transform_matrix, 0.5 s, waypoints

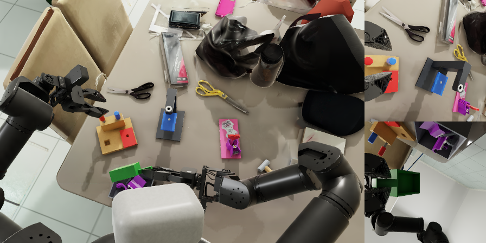R 302 74 188, 13 99 -9, -46 14 88, 16. L 528 247 184, 24 -56 -79, -93 -38 -1, 39. Camera 32 -48 1164, 42 2 -91, 7 -100 1
right matrix: -0.877 -0.464 0.125 0.302 0.069 0.137 0.988 0.074 -0.476 0.875 -0.088 0.188; gripper: 0.016
left matrix: 0.296 -0.926 0.236 0.528 -0.733 -0.379 -0.565 0.247 0.612 -0.006 -0.791 0.184; gripper: 0.039

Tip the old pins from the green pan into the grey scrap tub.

right matrix: -0.878 -0.462 0.126 0.298 0.068 0.140 0.988 0.057 -0.474 0.876 -0.092 0.264; gripper: 0.000
left matrix: 0.295 -0.925 0.238 0.528 -0.733 -0.379 -0.564 0.247 0.612 -0.007 -0.791 0.184; gripper: 0.040
